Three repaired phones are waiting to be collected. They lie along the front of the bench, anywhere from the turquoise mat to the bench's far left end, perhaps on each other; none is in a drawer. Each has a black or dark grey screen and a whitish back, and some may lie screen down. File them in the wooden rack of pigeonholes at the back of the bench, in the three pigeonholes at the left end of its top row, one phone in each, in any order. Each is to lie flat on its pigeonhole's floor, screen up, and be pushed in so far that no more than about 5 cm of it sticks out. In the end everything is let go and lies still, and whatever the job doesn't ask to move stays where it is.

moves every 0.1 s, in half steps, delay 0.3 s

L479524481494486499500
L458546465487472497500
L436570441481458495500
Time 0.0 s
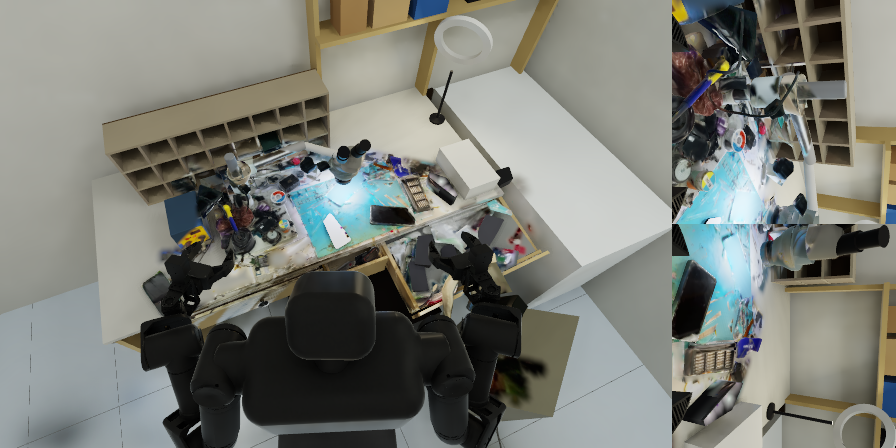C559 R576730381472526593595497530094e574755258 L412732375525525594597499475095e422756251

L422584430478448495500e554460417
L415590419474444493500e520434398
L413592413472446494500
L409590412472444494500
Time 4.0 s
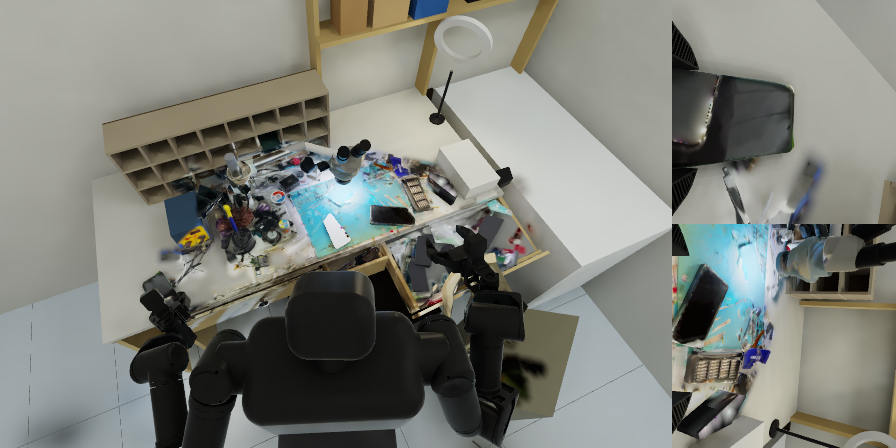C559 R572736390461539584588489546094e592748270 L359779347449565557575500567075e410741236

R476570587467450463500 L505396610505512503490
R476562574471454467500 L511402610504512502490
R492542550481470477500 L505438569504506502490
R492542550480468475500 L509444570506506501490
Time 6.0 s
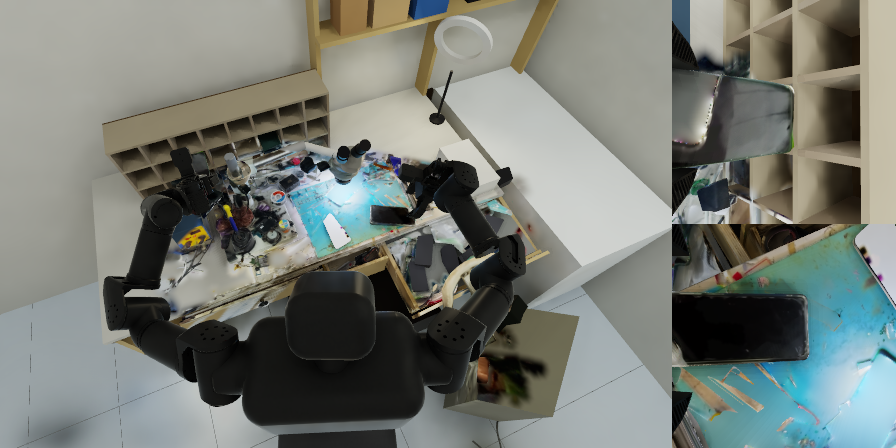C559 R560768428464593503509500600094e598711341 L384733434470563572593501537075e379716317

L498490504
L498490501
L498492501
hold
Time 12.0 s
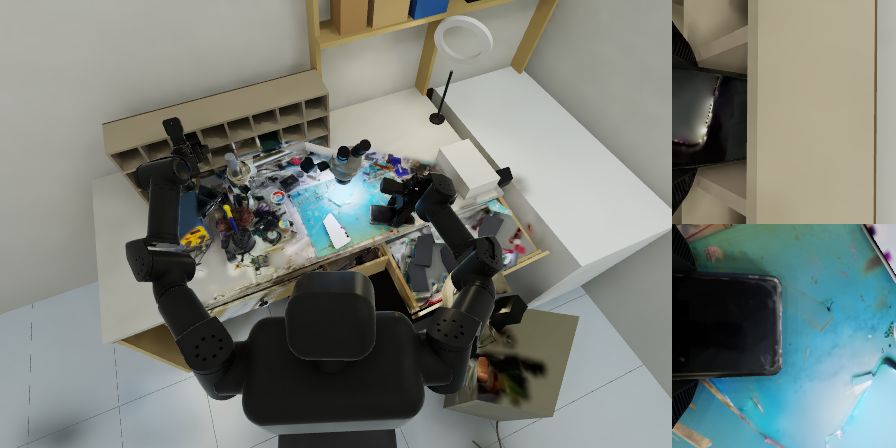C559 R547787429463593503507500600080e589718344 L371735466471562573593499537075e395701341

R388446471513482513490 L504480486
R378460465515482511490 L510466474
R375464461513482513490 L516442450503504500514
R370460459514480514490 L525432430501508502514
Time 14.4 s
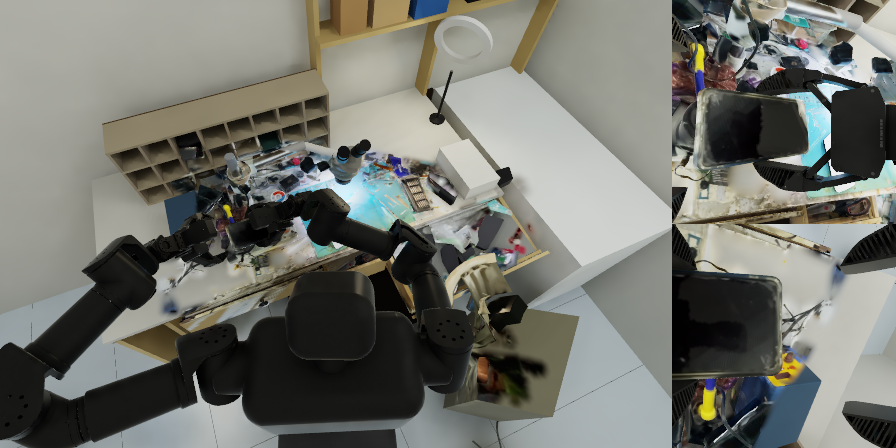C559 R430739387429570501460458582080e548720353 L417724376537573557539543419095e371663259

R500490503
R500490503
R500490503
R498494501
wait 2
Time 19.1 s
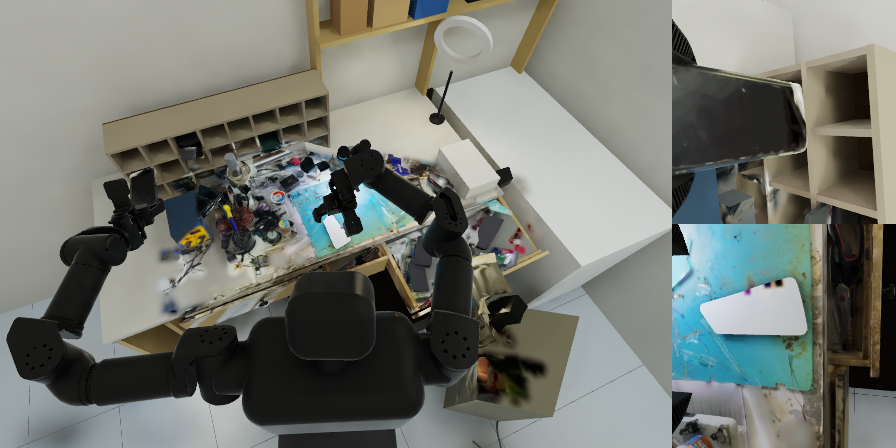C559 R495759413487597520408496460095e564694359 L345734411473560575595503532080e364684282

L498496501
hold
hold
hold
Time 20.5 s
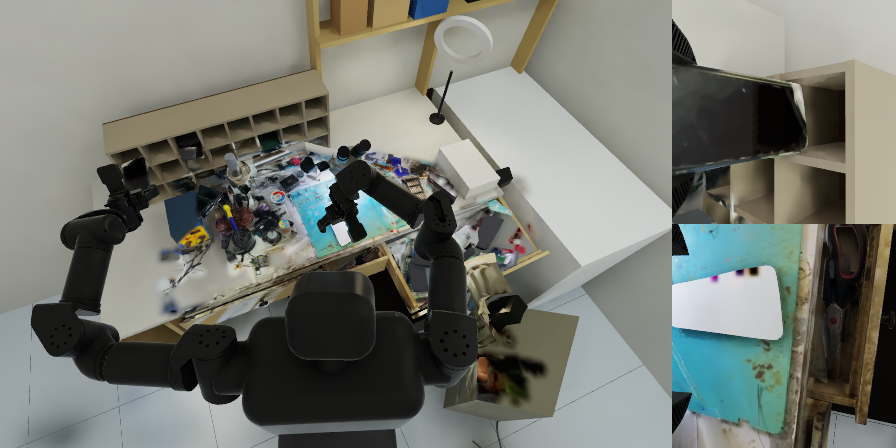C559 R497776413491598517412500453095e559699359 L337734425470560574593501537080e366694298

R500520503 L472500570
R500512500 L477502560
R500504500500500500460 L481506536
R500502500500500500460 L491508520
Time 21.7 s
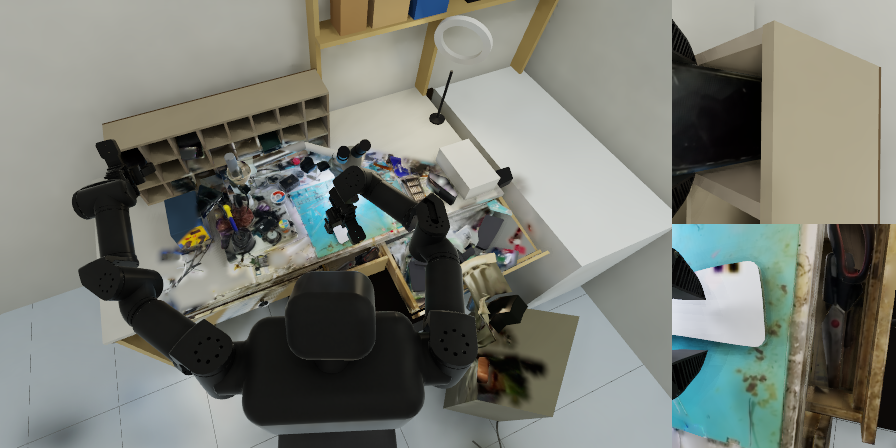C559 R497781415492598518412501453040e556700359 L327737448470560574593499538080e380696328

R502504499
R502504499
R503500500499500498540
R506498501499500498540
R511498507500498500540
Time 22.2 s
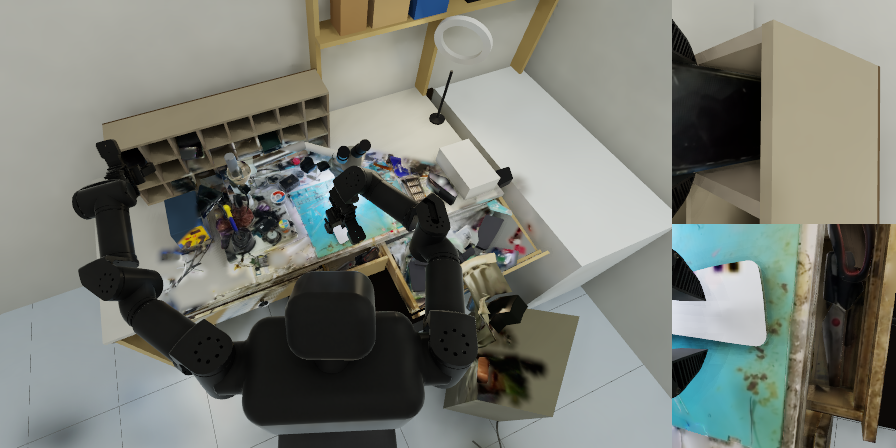C559 R497781415491598518412501453038e556700359 L327737448470560574593500537080e380696328

R515498511501498502530
R517508512500500500519
R515516511500500500510
R508518506
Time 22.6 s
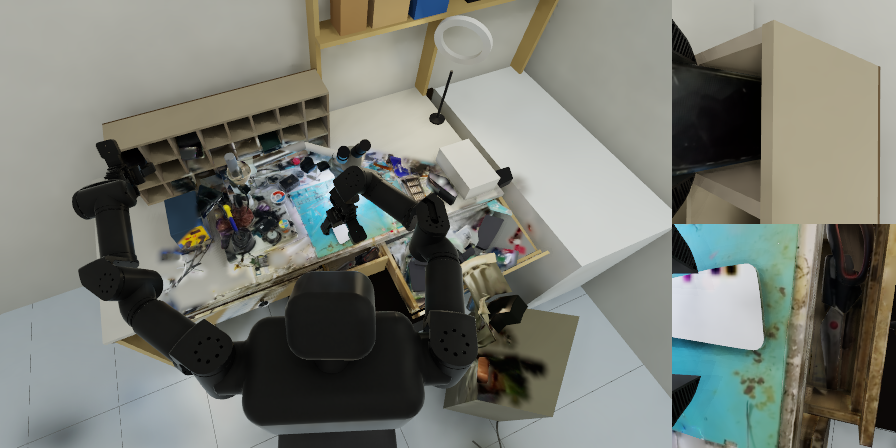C559 R499781415491598517412501452085e556700359 L327737448470560574593500537080e380696327

R503518503
R500512500
R498506501
R498500501500500500460
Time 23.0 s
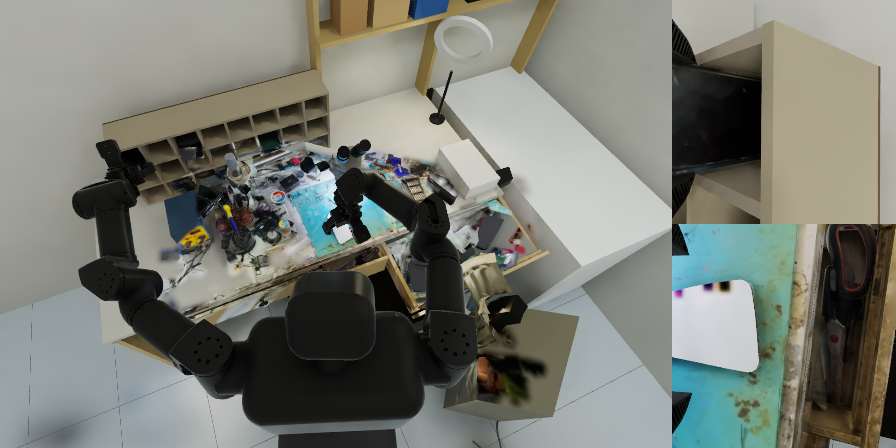C559 R501785417491598517412501452095e556701359 L327737448470560574593500537080e380696327

R498498501500500500460
R498498501500500500460
R498498501500500500461
R504500502500500500477
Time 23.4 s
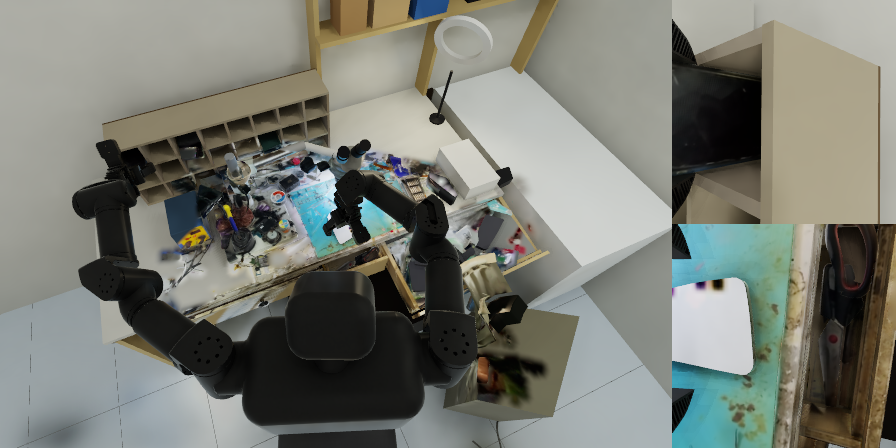C559 R501786417492598517412501452076e556701359 L327737448470560574593500537080e380696327

R504500502500500500478
R503502500500500500478
hold
hold
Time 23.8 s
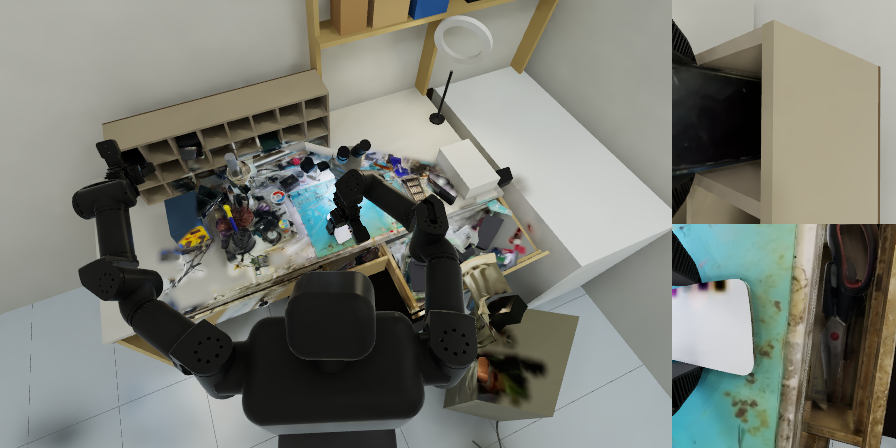C559 R500786417491598517412500452060e556701359 L327737448470560574593500537080e380696327

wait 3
R503474500 L500500500500500500514
R503448500 L500500500500500500507
R469422494497504515490 L500500500500500500505
R440414487494506531490
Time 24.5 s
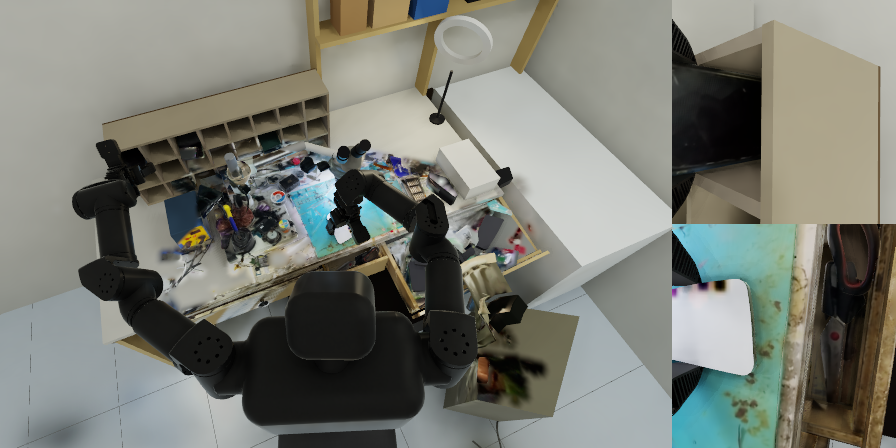C559 R501785416491598517412500452060e556701359 L327737448470560574593500537080e380696327

R415424482491510546490 L506484485
R397432476489514556490 L511468473
R391438468486514561490 L526450447501502494508
R392438470486512561490 L544440428501504492508
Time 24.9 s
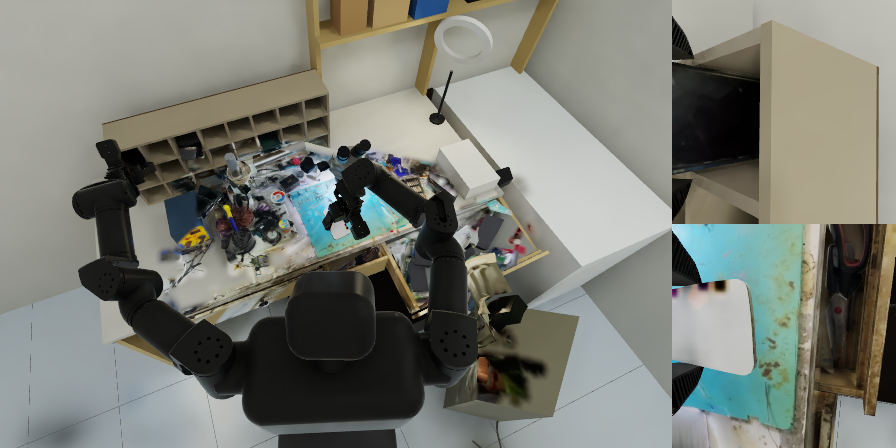C559 R495773414479597514411487456060e561699359 L328736447470559575593500538087e379696326

R392434472486514561490 L568448416503506479507
R393432471486514561490 L593468418505512465500
R396430471487512560490 L599486416503514459500
R397428473487512560490 L596488416503512456500
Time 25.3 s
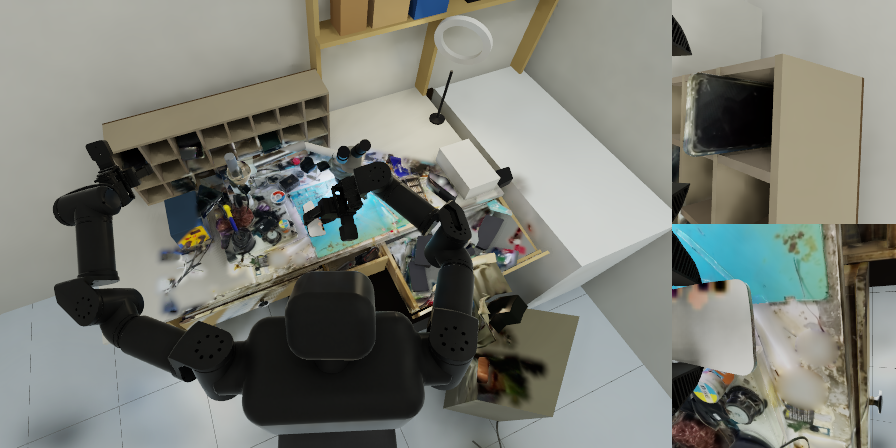C559 R471760409439578510423443470060e568707356 L337724434477560576593490536094e370694310

R397426476486514561490 L600494417503512456500
R397424473486514561490 L602498416504512455500
R397424473486512561490 L603506415502514455500
R400422476486512561490e446568466 L602510413500514453500e518406418
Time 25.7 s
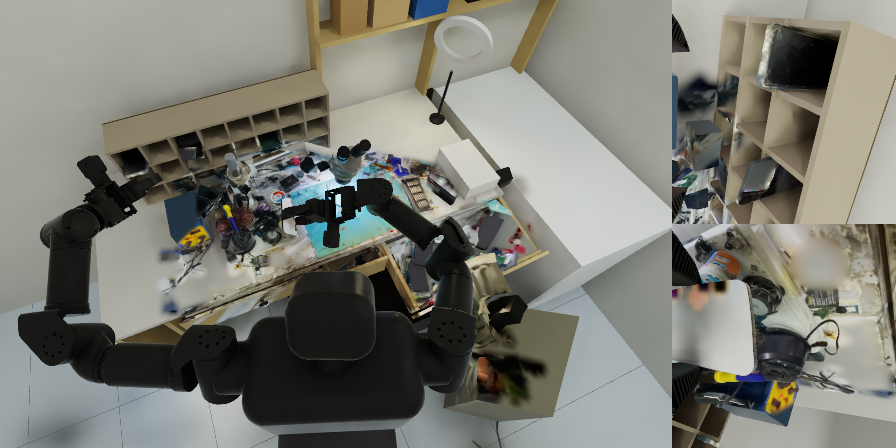C559 R453749405415552511447417482060e570718352 L355719419501560580588462528095e365689291

R404422481484512560490 L605506416502514452500e522418430
R407420481484512560490 L605514416500512453500
R422432487487512550490 L609512418502514449500
R434444489489510543490 L607504419504514448500
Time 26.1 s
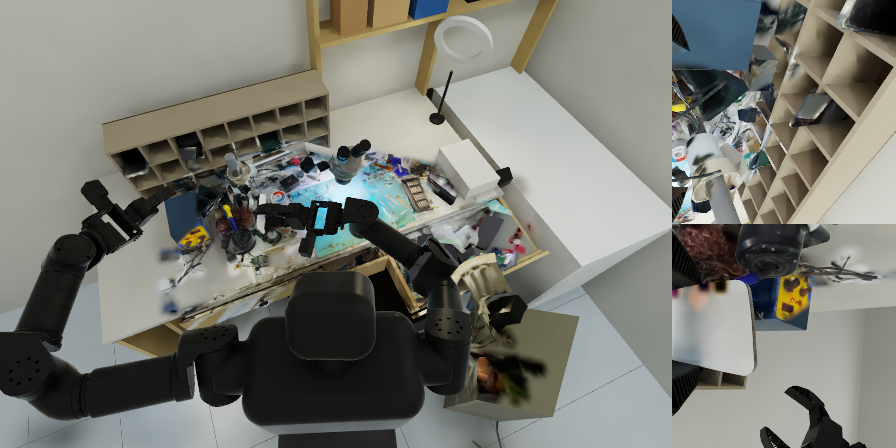C559 R433735401402514517485401495060e562731346 L377716403530551581571432516095e366673272

R456454497491508530490e460500499 L593504431503512453500
R469468497494504521490e478488508 L583506440504510458500
R484478500500502510490 L559504459503506469500
R492488499 L541506471501504479500
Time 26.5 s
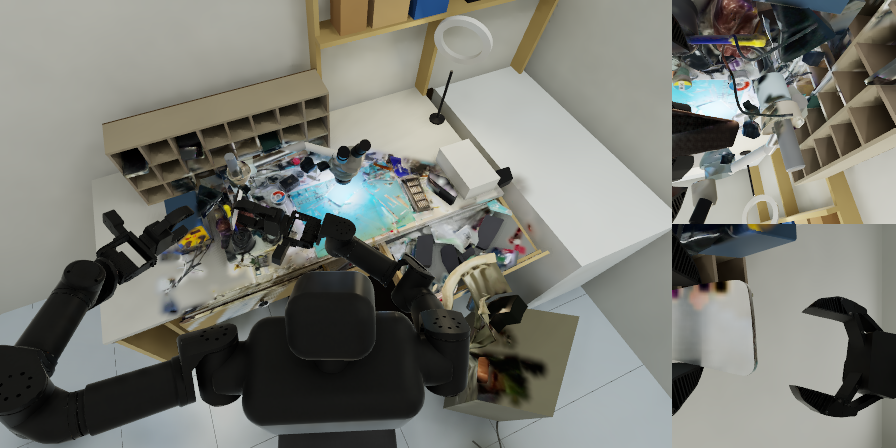C559 R418724398405484525518402504060e549739340 L399717387553533578543410508095e369666262

R500488503 L520500486500502490500
R500486503e503488510 L506502495
R500486503e503488510
R500486500
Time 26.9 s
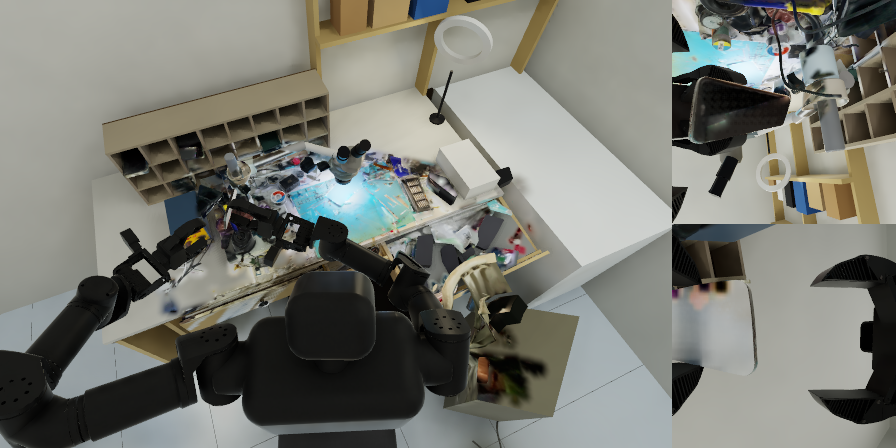C559 R415722398406479527523403505060e547738341 L410718379562520576525403505095e370666259

R500490500
R500494500
R500496500
hold
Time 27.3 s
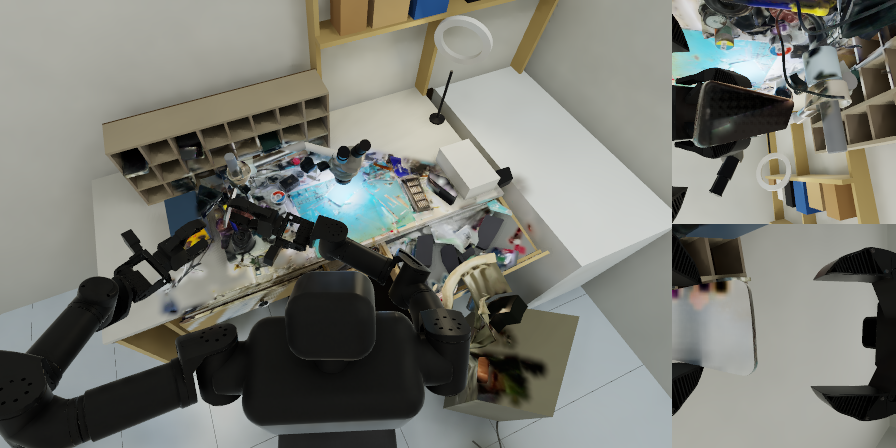C559 R415721398406478527524403504060e547737342 L410718379562520576525403506095e370666259

hold
hold
hold
hold
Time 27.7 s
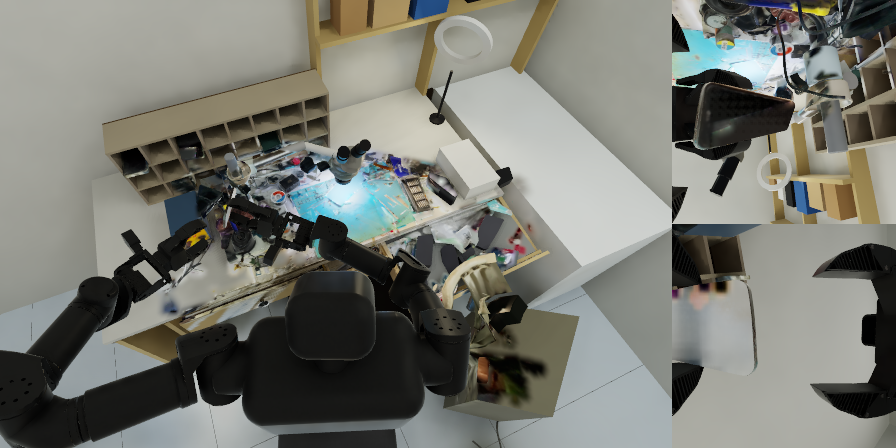C559 R415721398406478527524403504060e547737342 L410718379562520576525403506095e370667259

L512506518503502500500
L525510537
L534514545
L535514546
L531512534
L525508524
L510504512500500500460
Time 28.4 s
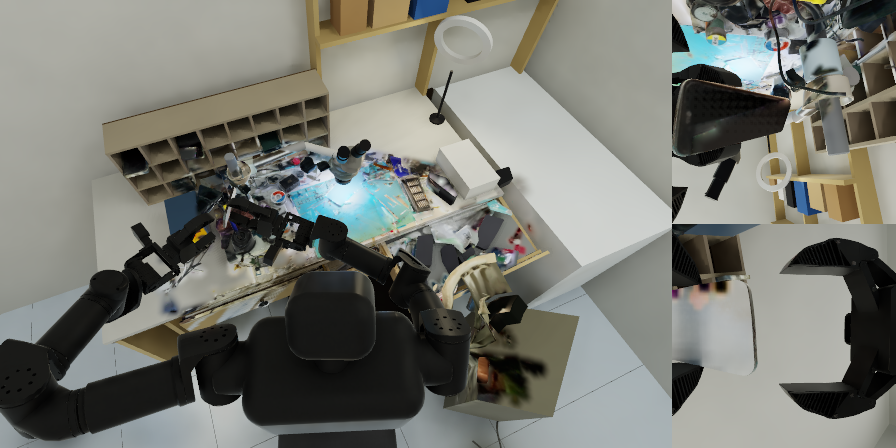C559 R415721398406478527524403504060e547737342 L415720386562520576525403504095e368671264

L505502503502500499460
L500502500500500500460
L502504499500500500471
L503502497500500500480
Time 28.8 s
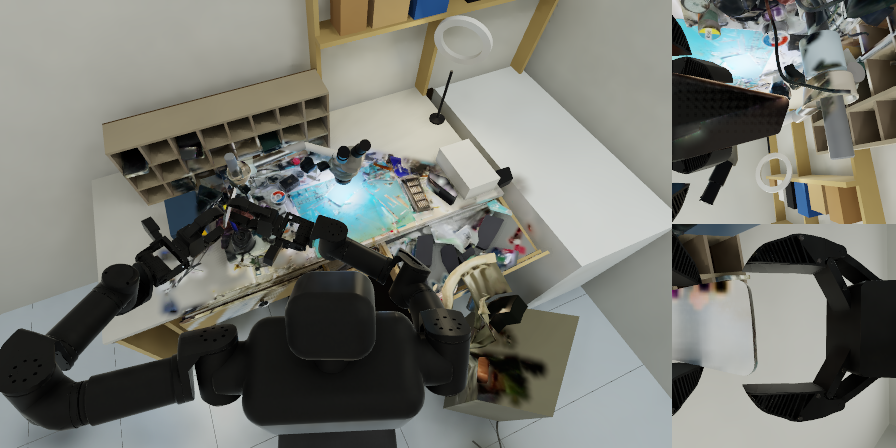C559 R415721398406478527524403504060e547737342 L419720391563519576524403504075e366674268

L503502497500500500480
L503502497500502500480
L502502499
L503500500
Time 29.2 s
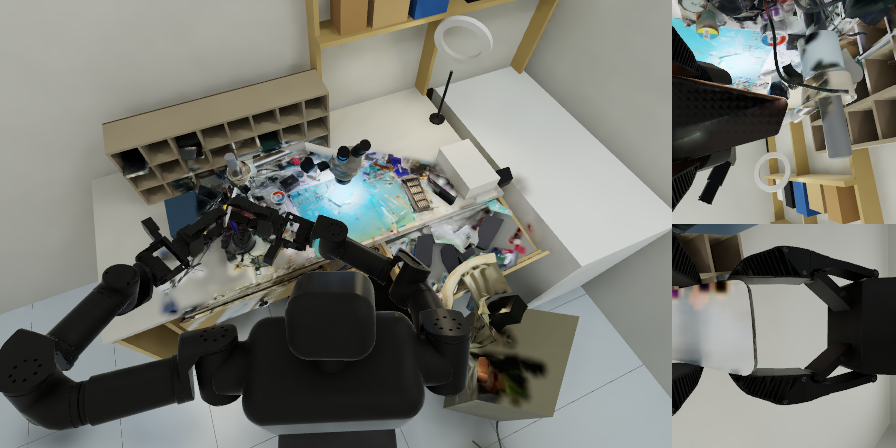C559 R415720398406477527525403504060e547737342 L419721391562519576525403504067e366674268

hold
hold
R500500500500500500536
R500500500500500500536
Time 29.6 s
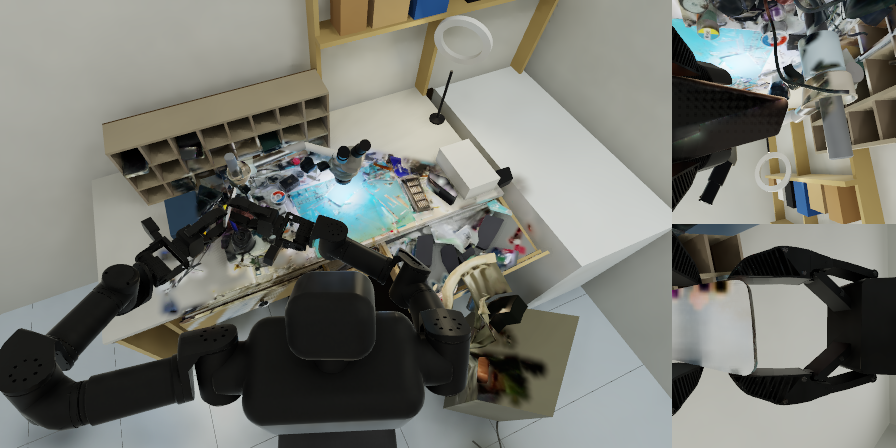C559 R415720398406477527525403504060e547737342 L419721391563519576525403504067e366674268

R500500500500500500531
R500500500500500500515e505492506 L496498501
R519504495e527496504 L496498501
R542510491 L496500501
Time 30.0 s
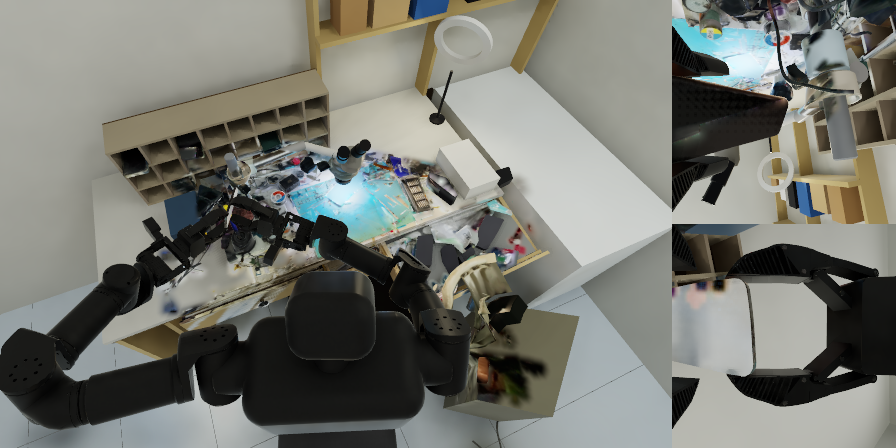C559 R415720398406477527525403504085e548737342 L420721390563519575525403504067e366675268

R552514488 L469498515498494517490
R553514485 L443496529495490532490
R544510490 L412490547497486549490
R532508495e537494501 L396492557494486559490
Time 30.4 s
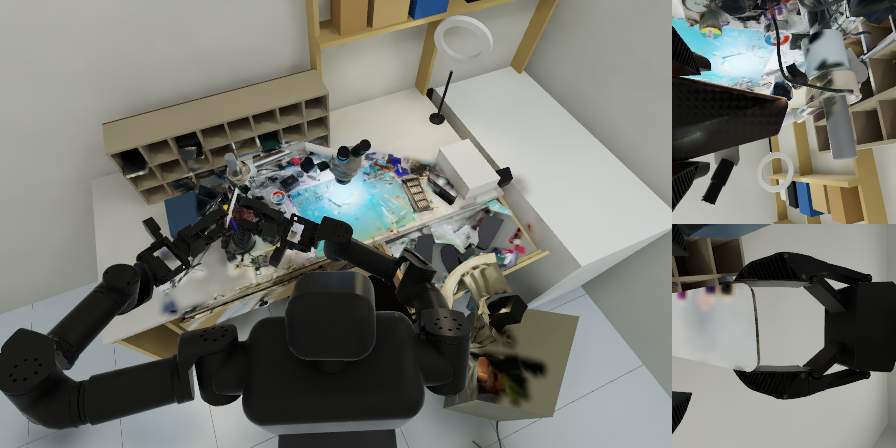C559 R421722396406478526524403504095e554737342 L418722391562523575529404505067e366674269

R515502496e522488508 L390492565495484563490
R504500499 L394498566495484563490
L399506570494484562490
R503500503 L404510572494484562490
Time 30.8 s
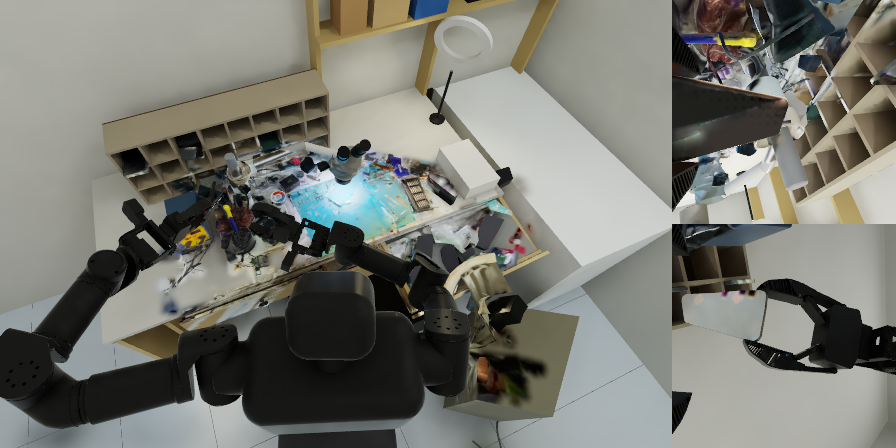C559 R428724394406478527524403504095e561738340 L397722401538548579564425515067e365675272

R503500503 L406516575496484561490
L410520577496484561490
L425522569494486552490
Re506488511 L438518564496488545490
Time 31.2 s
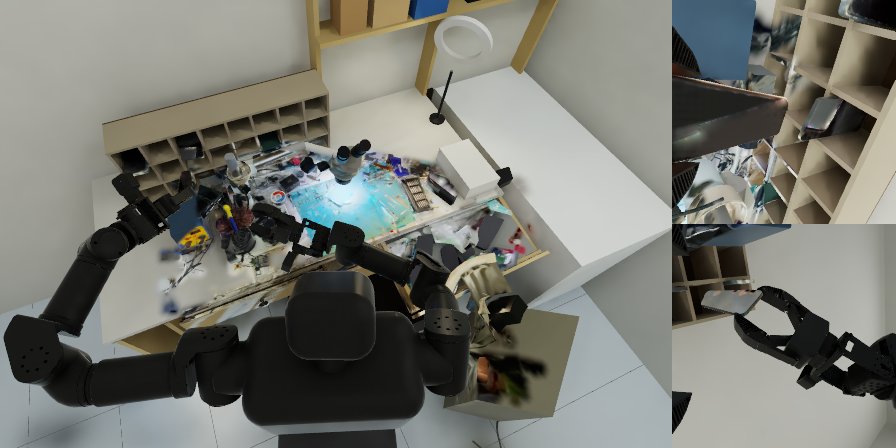C559 R428723394406477527525403504095e562737341 L376726415502562578589463527067e365685285

Re506486511 L453510547500490531490
L471510531498494520490e517534540
L483506514499496511490e511522522
L497502505
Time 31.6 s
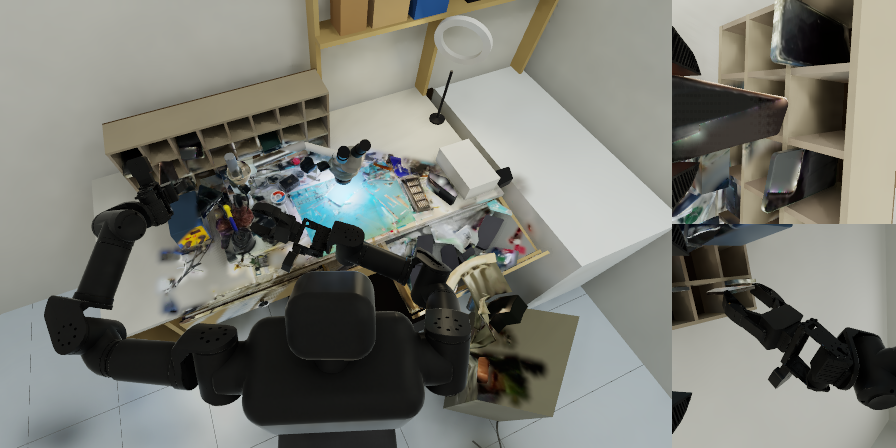C559 R428723394406477527525403504095e562736342 L363730428474561575593495536067e367698300

hold
hold
hold
hold
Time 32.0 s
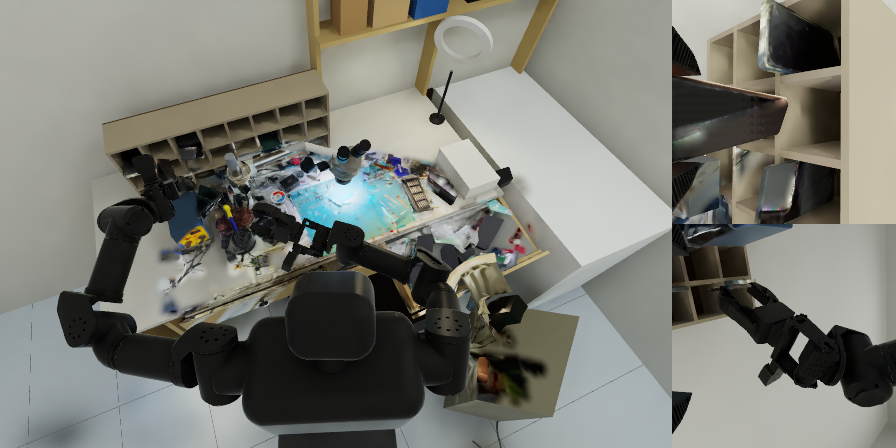C559 R428723394406477527525403504095e563736342 L361731429470560574593500537067e368702303

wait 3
L494498521
L486496540499500498490
L479496553
L471496560
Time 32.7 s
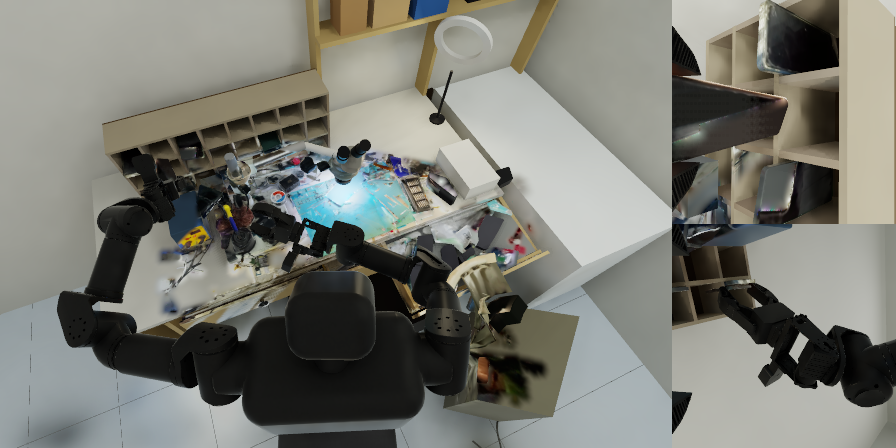C559 R428723394406477527525403504095e563736342 L360731431470560574593501537067e369702306

L470500571
L468504578
L472504570
L473506558
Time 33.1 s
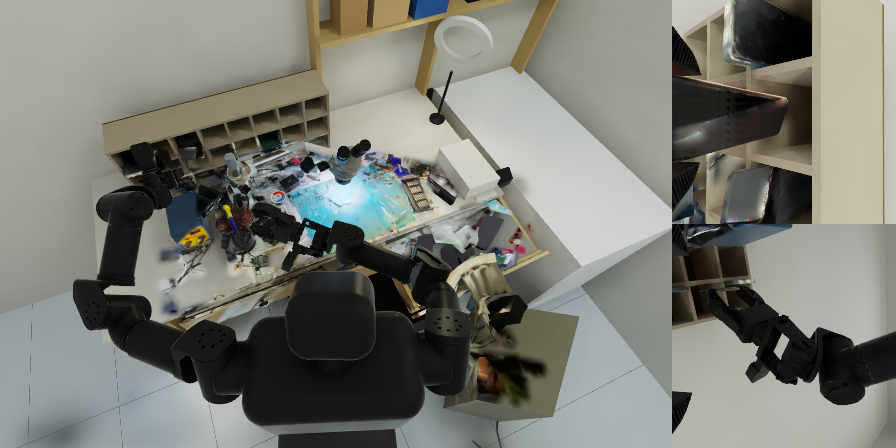C559 R428723394406477527525403504095e563736342 L355731443470560574593500537067e375703318

L481510536
L488510520
L492508506
L498504501
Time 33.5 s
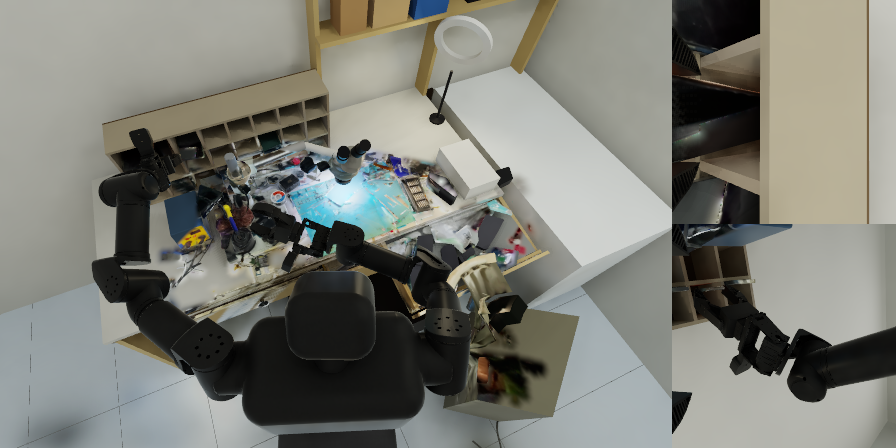C559 R428723394406477527525403504095e563736342 L351732455470560574593500537067e382700329

hold
hold
hold
hold
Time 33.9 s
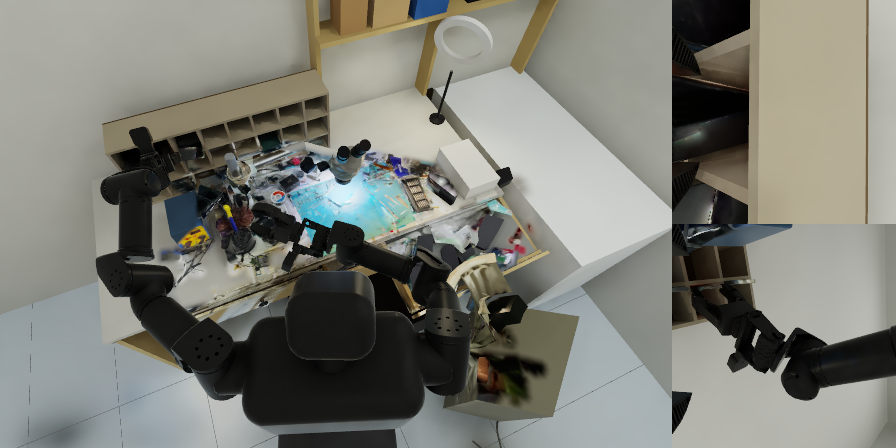C559 R428723394406477527525403504095e563736342 L350733456470560574593500537067e384699331

L499502498500500500514
L499502498500500500507
L499502498500500500505
hold
L504486486
L510470474
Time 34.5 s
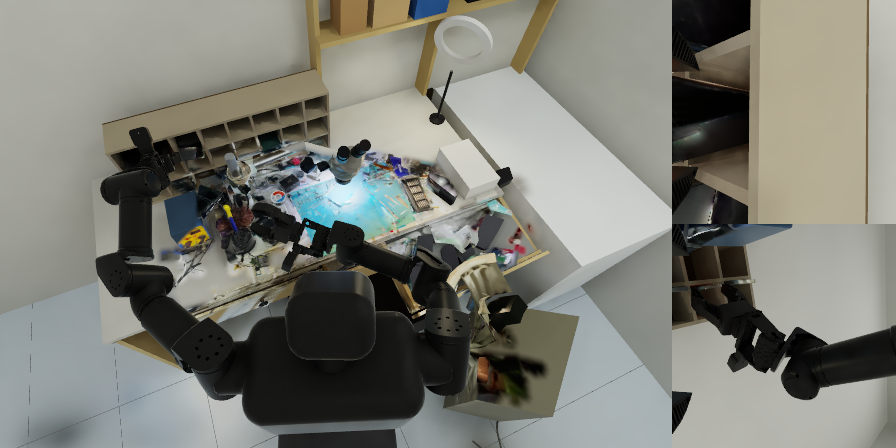C559 R428723394406477527525403504095e563736342 L350733456470560574593500538073e384699331

L521450449500502500522
L532442429500502500521
L528442427501502502517
L528450433501502502508
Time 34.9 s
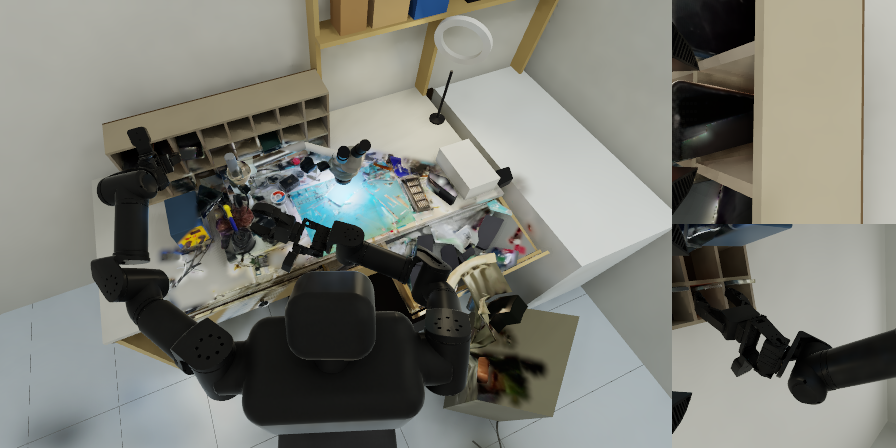C559 R428723394406477527525403504095e563736342 L352728451470561574593499538077e380699326

L522464451
L516474466e490506482
L509490482e499508496
L503496495
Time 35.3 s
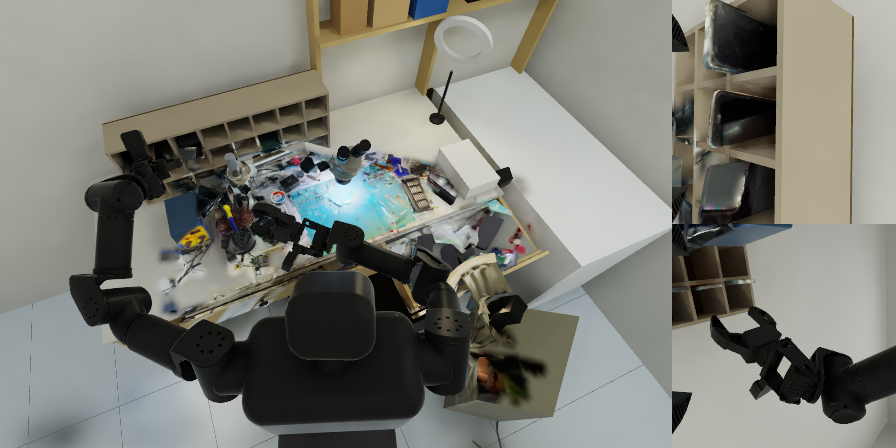C559 R428723394406477527525403504095e563736342 L357718437470560574593499538095e374700316

hold
hold
hold
hold
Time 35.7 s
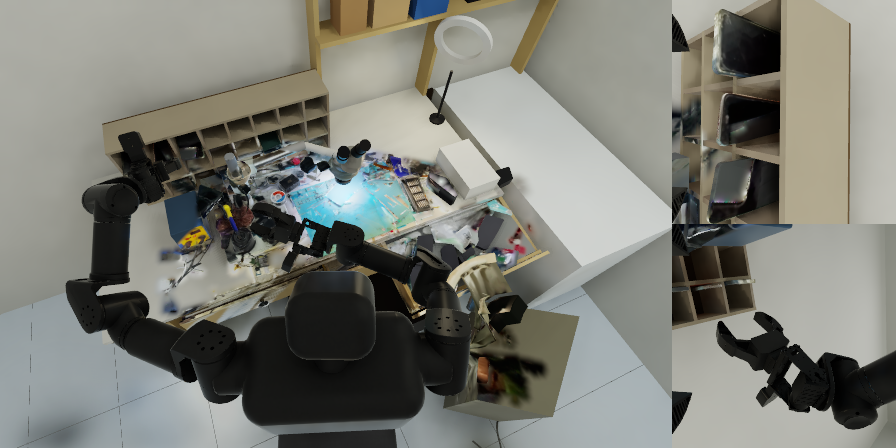C559 R428723394406477527525403504095e563736342 L358717435470560574593500537095e373701314

hold
hold
hold
hold
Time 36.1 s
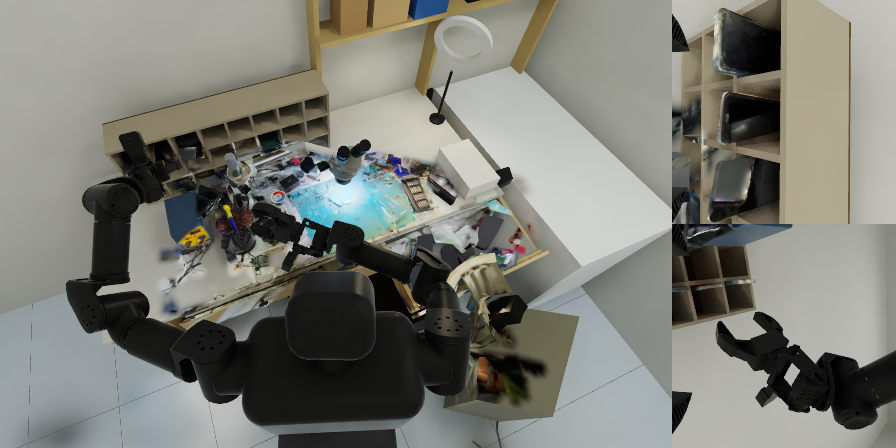C559 R428723394406477527525403504095e563736342 L358717435470560574593500537095e373701314

hold
hold
hold
hold
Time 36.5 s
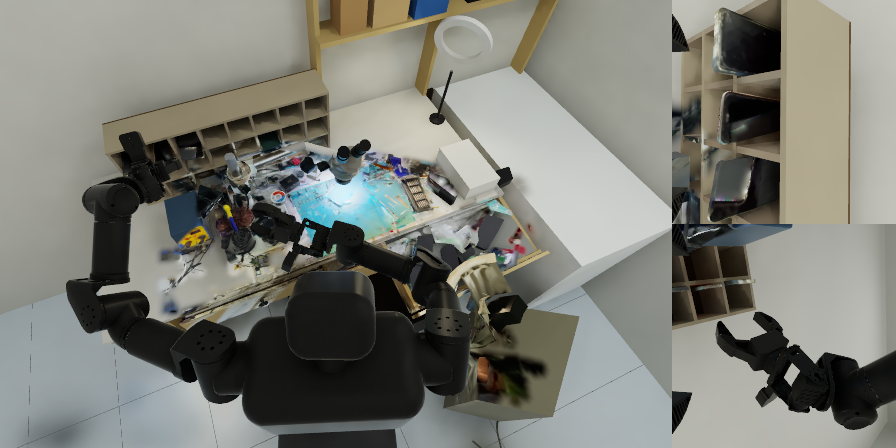C559 R428723394406477527525403504095e563736342 L358717435470560574593500537095e373701314

hold
hold
hold
hold
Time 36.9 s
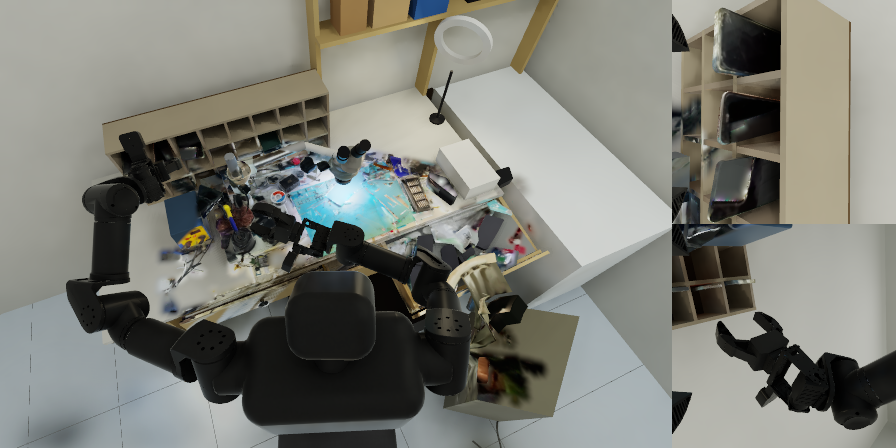C559 R428723394406477527525403504095e563736342 L358717435470560574593500537095e373701314

done
